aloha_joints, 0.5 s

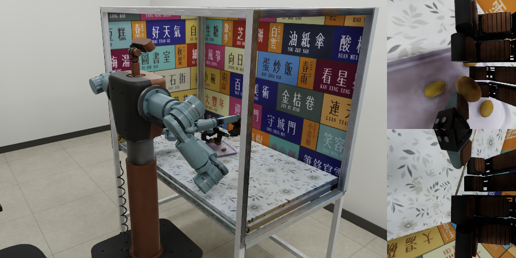R joints 121 -75 6 122 -60 -98 -128, 377 -269 225, 10 -20 -97, -88 44 -18, 4, tips -66 -82 97, -68 -96 101, -43 -100 95, -14 -81 61, 5 -92 52. L joints -103 -102 -73 59 -127 -16 -28, 537 69 45, 9 12 -99, 97 -22 6, 18, tips -69 83 99, -72 114 108, -46 117 104, -12 83 62, 8 92 53. Camera -723 -1440 851, 56 76 -34, 81 -59 0
[-1.795, -1.787, -1.277, 1.027, -2.214, -0.277, -0.487, 0.12, -0.069, 0.083, 0.099, -0.072, 0.114, 0.108, -0.046, 0.117, 0.104, -0.012, 0.083, 0.062, 0.008, 0.092, 0.053, 2.106, -1.315, 0.108, 2.135, -1.049, -1.702, -2.239, 0.03, -0.066, -0.082, 0.097, -0.068, -0.096, 0.101, -0.043, -0.100, 0.095, -0.014, -0.081, 0.061, 0.005, -0.092, 0.052]

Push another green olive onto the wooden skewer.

[-1.811, -1.595, -1.270, 1.096, -2.306, -0.571, -0.530, 0.08, -0.069, 0.083, 0.099, -0.072, 0.115, 0.108, -0.046, 0.118, 0.104, -0.012, 0.083, 0.062, 0.008, 0.092, 0.053, 2.153, -1.424, 0.110, 2.012, -1.016, -1.705, -2.226, 0.01, -0.066, -0.082, 0.097, -0.067, -0.095, 0.101, -0.044, -0.101, 0.095, -0.014, -0.081, 0.062, 0.005, -0.092, 0.053]
